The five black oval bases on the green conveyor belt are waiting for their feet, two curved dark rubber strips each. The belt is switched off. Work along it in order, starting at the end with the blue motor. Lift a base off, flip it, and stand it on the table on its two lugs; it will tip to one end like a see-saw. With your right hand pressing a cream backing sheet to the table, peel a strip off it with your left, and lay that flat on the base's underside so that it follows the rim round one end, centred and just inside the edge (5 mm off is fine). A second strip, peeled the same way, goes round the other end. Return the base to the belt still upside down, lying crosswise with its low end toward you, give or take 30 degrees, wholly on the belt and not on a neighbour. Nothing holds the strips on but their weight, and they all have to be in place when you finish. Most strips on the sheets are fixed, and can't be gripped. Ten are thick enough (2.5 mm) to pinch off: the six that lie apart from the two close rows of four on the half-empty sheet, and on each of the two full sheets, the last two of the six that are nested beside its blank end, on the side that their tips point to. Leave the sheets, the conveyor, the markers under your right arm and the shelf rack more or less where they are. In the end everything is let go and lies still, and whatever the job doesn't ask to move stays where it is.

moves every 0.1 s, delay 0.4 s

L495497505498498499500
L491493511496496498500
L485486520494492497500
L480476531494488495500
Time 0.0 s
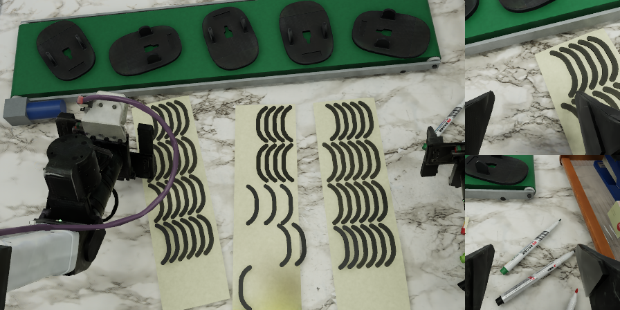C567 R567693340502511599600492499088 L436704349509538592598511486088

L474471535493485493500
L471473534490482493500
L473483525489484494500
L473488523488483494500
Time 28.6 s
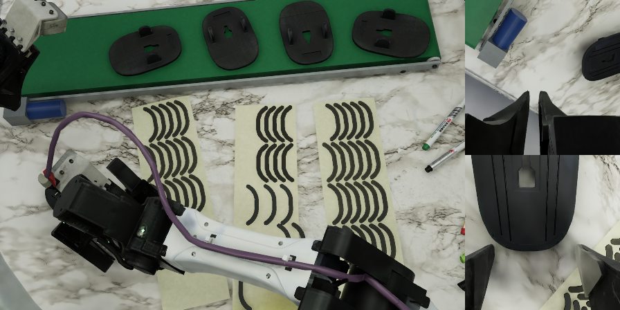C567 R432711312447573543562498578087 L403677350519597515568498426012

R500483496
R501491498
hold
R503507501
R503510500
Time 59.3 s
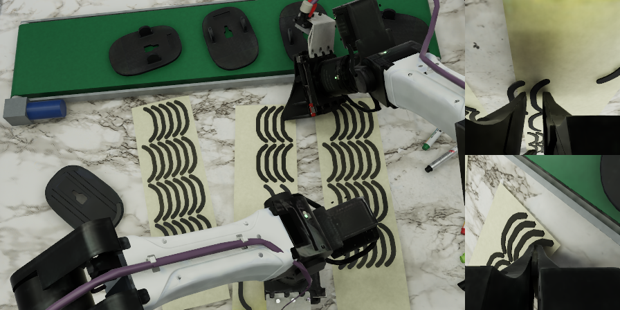C567 R502711358427565520566559547000 L500713298498600499400498496018

R501506498498501497500 L499505504
R501506498498501497500 L499505504
R501506498498501497500 L499505504
R501506498498501497500 L499505503
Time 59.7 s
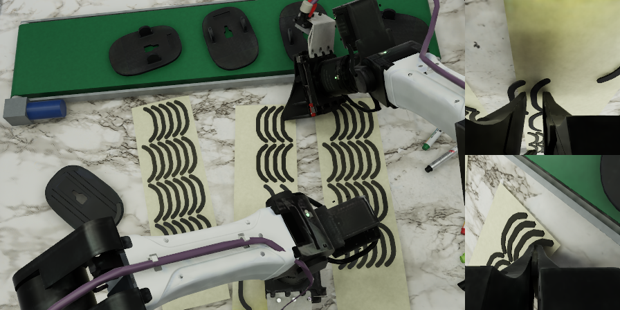C567 R502711358427565520566559547000 L500713298498600499400498496018

R501506498498501497500 L499505503
R501506498498501497500 L499505503
R501506498498501497500 L499505503
R501506498498501497500 L499505503
R501506498498501497500 L499505503500499500481
R501506498498501497500 L499505503500499500481
R501506498498501497500 L497505502500499501488
R501506498498501497500 L497505501499499501495
R502506498498501497500 L497502501496499504495
R502506498498501497500 L497500501492499507495
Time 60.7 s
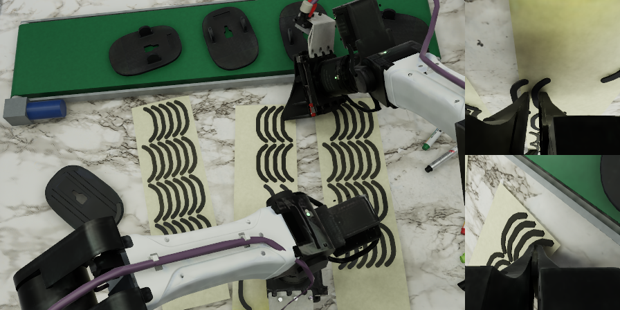C567 R502711358427565520566559547000 L501713299499600499400499496008

R501506498498501497500 L496497500489499509495
R501506498498501497500 L495495498488499510495
R501506498498501497500 L493492495490501508495
R501506498498501497500 L493489493493502505495
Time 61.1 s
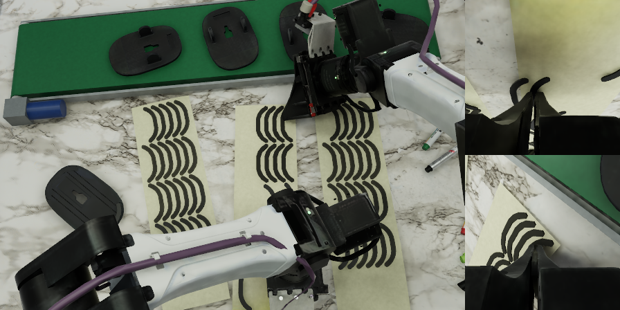C567 R502711358427565520566559547000 L501713299497600498400497495005

R501506498498501497500 L493485492495502503495
R501506498498501497500 L493482492496502502495
R501506498498501497500 L494479492497502502495
R501506498498501497500 L497477492497502501495
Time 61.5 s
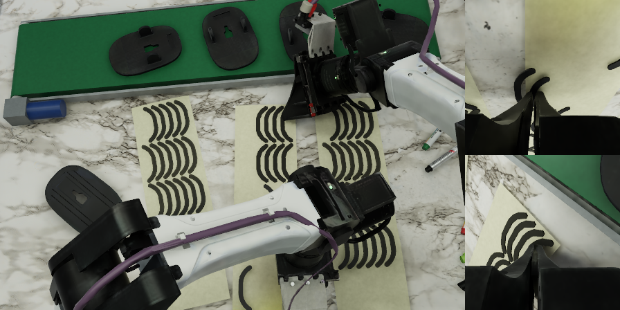C567 R502711358427565520566559547000 L502713301491599491401490493005

R501506498498501497500 L498479492498502500495
R501506498498501497500 L498481493498502500495
R501506498498501497500 L498484492498502500495
R501506498498501497500 L499484493498502499495
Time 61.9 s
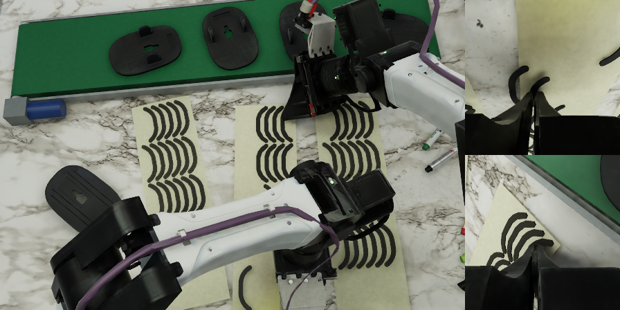C567 R502711358427565520566559547000 L501712301488599489401487493005

R501506498498501497500 L500484493498502499495
R502506498498501497500 L500484493498502499495
R502506498498501497500 L500485494
R501506498498501497500 L500487495
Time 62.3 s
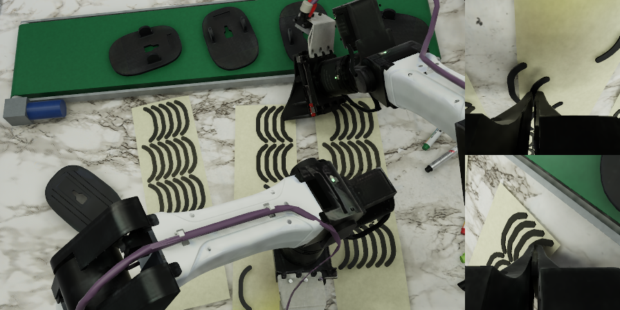C567 R502711358427565520566559547000 L500711301487599489401486493005

R501506498498501497500 L501490496
R501506498498501497500 L502491498
R501506498498501497500 L503493499
R501506498498501497500 L503497500
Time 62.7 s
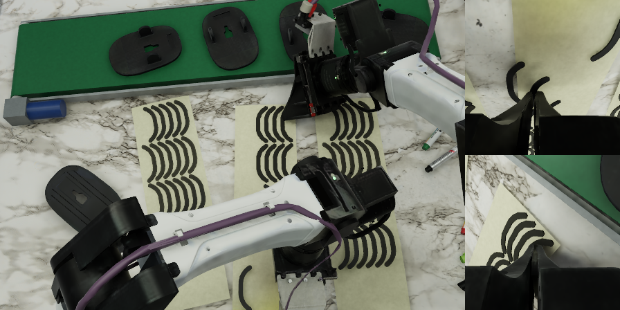C567 R502711358427565520566559547000 L500709300486598487401485493005

R501506498498501497500
R501506498498501497500 L501502501
R501506498498501497500 L500502500
R501506498498501497500 L500502500
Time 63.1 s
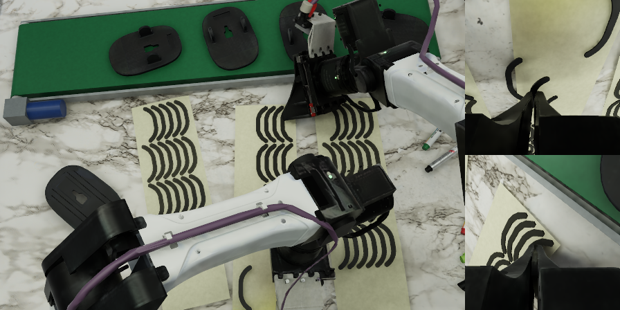C567 R502711358427565520566559547000 L500707299488598487401487494005

R501506498498501497500 L500502500
R501506498498501497500 L500502500
R501506498499501497500 L500502500
R501506498498502497500 L500502500
R501506498498501497500 L500502500
R502506498498501497500 L500502500
R501502498499502497500 L501497499501497501496
R501498499500502498500 L502492498502494501496
R501493500501502498500 L501483499503488502496
R500489501502501499500 L500475500504483503496
R500483501503502499500 L490473504506478505496
R500477502504502500500 L480474506506474507496
R500469501503502499500 L469479508507471508496
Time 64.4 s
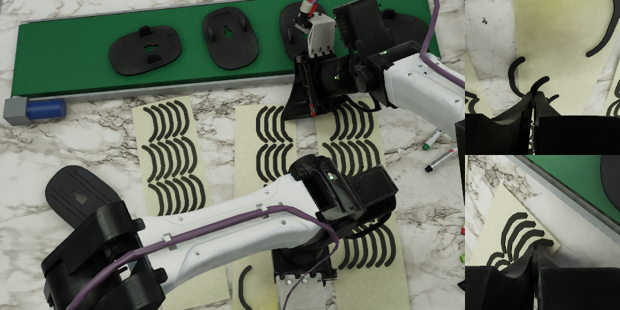C567 R502711358427565520566559547000 L501706299488599487401487493005

R500460500502501499500 L464479510508470508496
R501447500501501498500 L461479514510468506496
R500434501500501499500 L456483516510467506496
R498427504 L451489516509467507496
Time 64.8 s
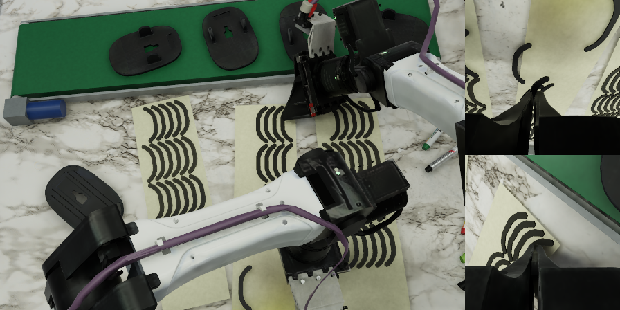C567 R502711358427566520566559547000 L501700299489599489404486476005

R494428509507500504500 L462494512507475507496
R493427511509500505500 L463495511507476506496
R492432512511500506500 L462496512508475506496
R491434514512500507500 L455496514509471506496
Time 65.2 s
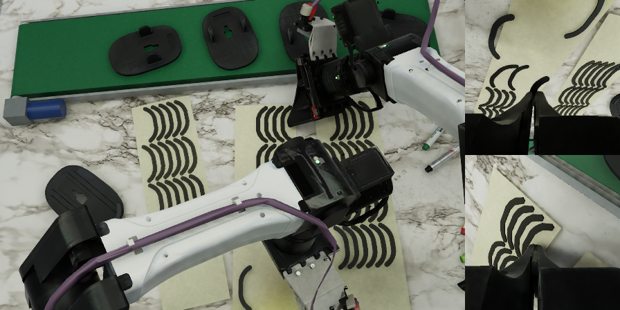C567 R504710355432572515571558541000 L493695302489599493414487451005

R490438516514500508500 L453494518511469504496
R490439516514500508500 L454494519512468503496
R489439518515500508500 L455495518512469503496
R489439518515500508500 L457496518512469503496
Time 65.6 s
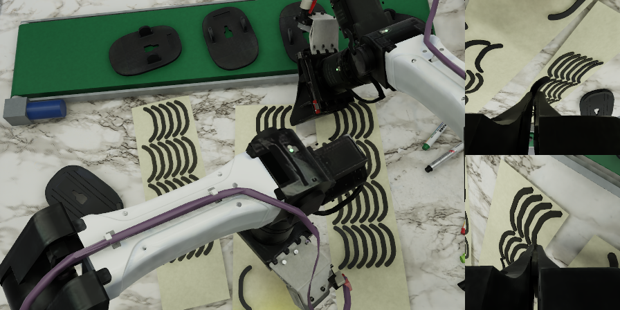C567 R505706353434575511572558537000 L484694304485599495427486433005

R489441518515500508500 L457497518512469503496
R492452513512500507500 L457498518512469503496
R495469507508500505500 L457498518513469502496
R497488503503500503500 L457497518513469502496
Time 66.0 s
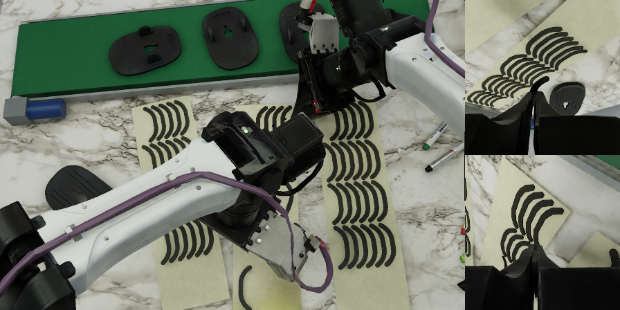C567 R504704353434575511572558537000 L471692308483599498449490414005

R498502501 L457497517513469502496
R498507499 L457497518513470502496
R499507499 L457498517513470502496
R499507499 L457498517514470501496
